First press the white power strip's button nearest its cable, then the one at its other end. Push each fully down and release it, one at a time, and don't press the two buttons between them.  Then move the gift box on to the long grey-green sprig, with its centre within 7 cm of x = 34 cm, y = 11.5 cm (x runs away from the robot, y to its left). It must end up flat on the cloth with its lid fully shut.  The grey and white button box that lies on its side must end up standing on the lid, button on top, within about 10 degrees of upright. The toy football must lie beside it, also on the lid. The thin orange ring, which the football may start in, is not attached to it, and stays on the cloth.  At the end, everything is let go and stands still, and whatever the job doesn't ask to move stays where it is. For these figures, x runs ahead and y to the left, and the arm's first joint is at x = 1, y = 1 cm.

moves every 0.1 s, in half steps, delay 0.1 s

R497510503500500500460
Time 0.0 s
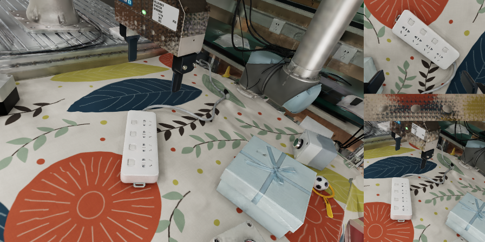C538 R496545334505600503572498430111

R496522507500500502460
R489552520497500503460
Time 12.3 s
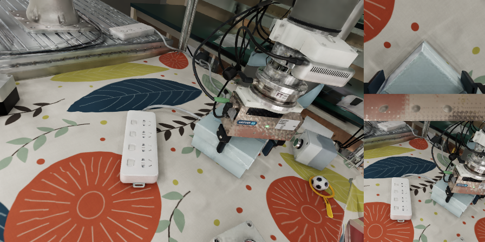C538 R553582331501600500599499511110

R503428480
R518416486500500502460
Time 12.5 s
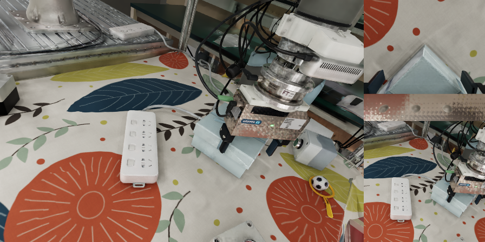C538 R554576329501600500599499511110

R535424492500500502460
R576452491500500500465
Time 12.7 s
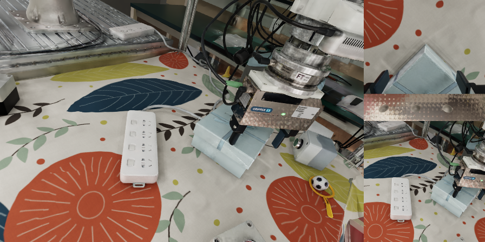C538 R557569328500600500599500511078

R604472487500500500484
R633492485500500500494
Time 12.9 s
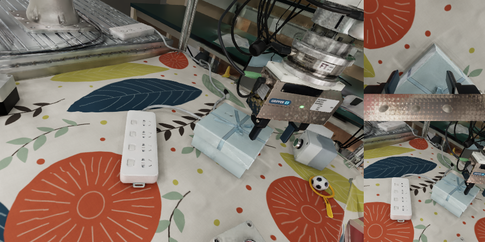C538 R568566327500600500599500511063

R638496487
R640504487500502500500
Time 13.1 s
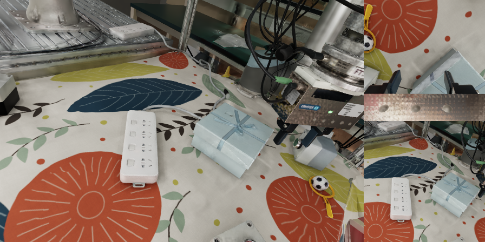C538 R578566326500600500599500511062

R640508487
R618532488
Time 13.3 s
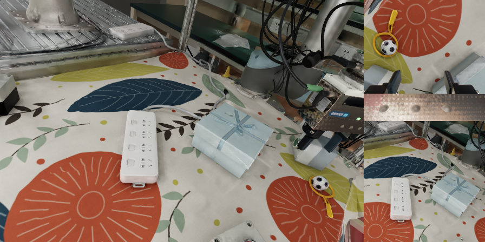C538 R594567325500600500599500511062

R599552490
R559566493
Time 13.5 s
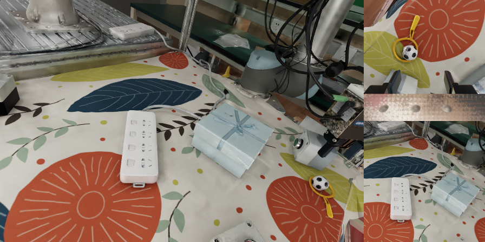C538 R601571324500600500599500511062

R536566496
R511552498
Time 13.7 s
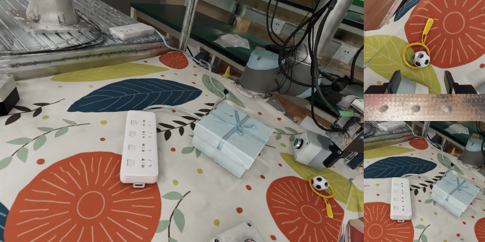C538 R605577323500600500599500511062

R506536499
R502516500
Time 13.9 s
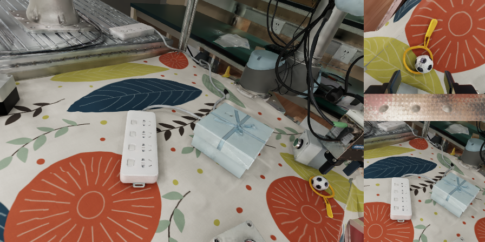C538 R605580323500600500599500511062

R500508500
hold
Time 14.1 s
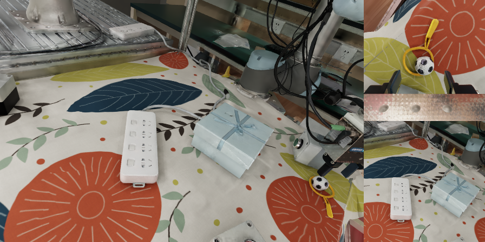C538 R605581323500600500599500511062

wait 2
R500512500
R500524500
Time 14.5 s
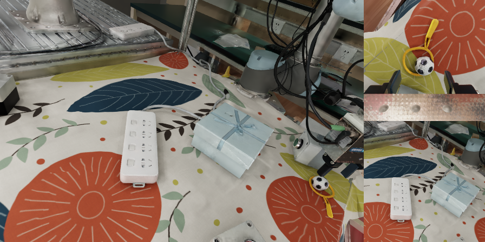C538 R605582323500600500599500511062

R500540500
R500546500
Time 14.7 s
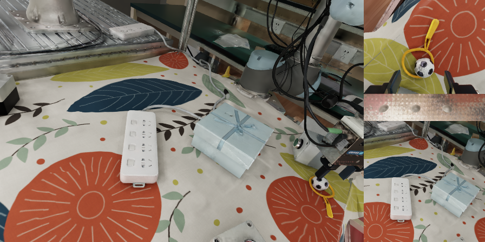C538 R605585323500600500599500511062

R500542500
R500532500
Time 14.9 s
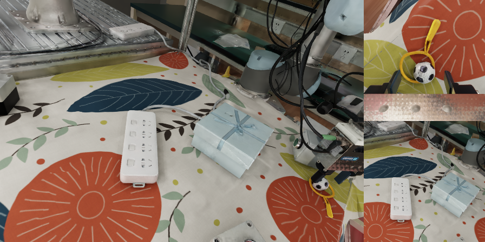C538 R605589323500600500599500511062

R500516500500502500460
R500508500500502500460
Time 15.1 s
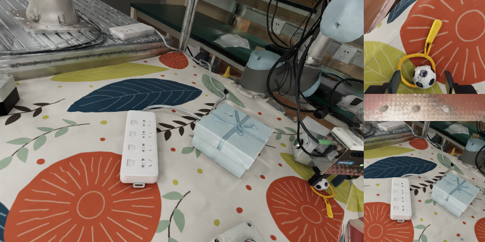C538 R605591323500600500599500511048

R500500500500502500460
R500500500500500500468
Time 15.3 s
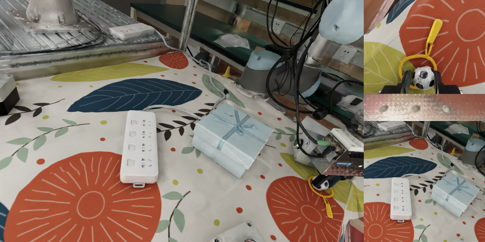C538 R605591323500600500600500510033

R500500500500500500468
R500500500500500500468
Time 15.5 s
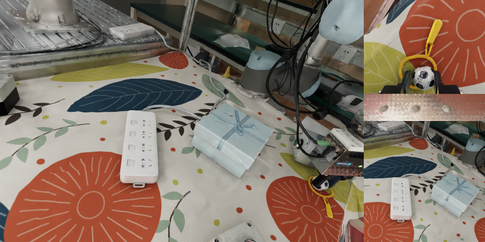C538 R605591323500600500600500510033

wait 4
R500486500
R500472500
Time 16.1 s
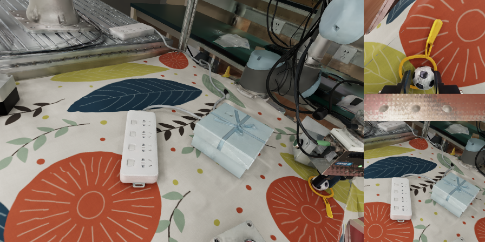C538 R605591323500600500600500510033

R496440501500498500490
R494418501500496500490
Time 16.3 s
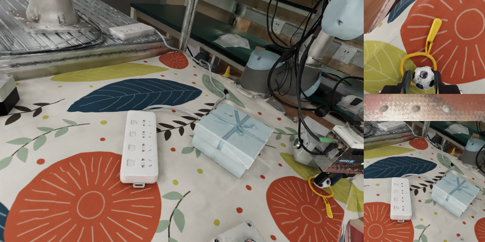C538 R605587324500600500600500510033

R460412511500486500490
R431422523500478500490
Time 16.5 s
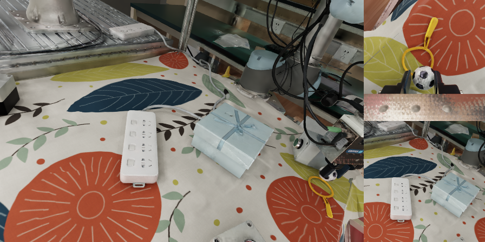C538 R603578324500600500599500513033

R389446538500472500490
R373460543498470500490
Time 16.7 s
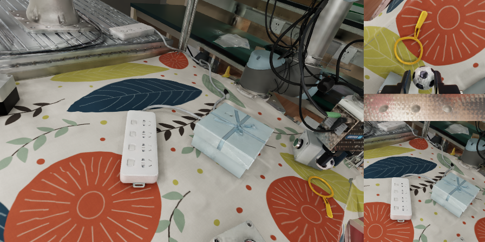C538 R594573327500600501598500522033

R360476548498468500490
R361478550500464500490
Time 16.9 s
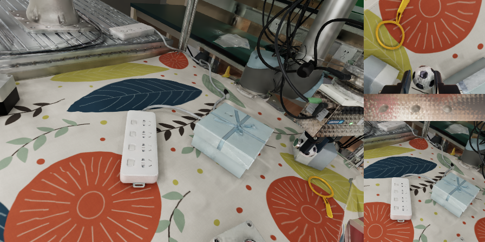C538 R581570332500600500595500531033

R361482550500464500490
R361482550500466500490
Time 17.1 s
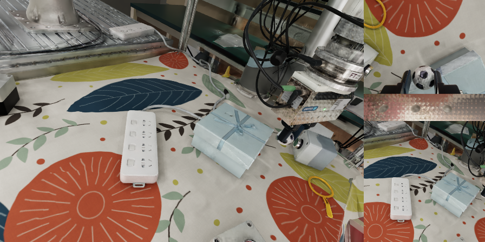C538 R568569337500600501591500542033

R368482546498474500490
R377486544500478500490
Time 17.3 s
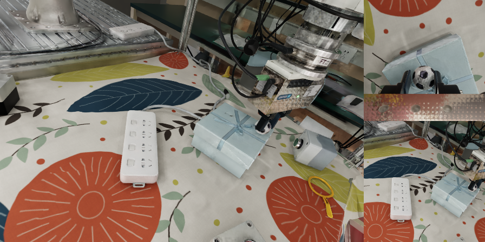C538 R556567341500600500586500551033

R402496535500484500490
R418506528500486500490
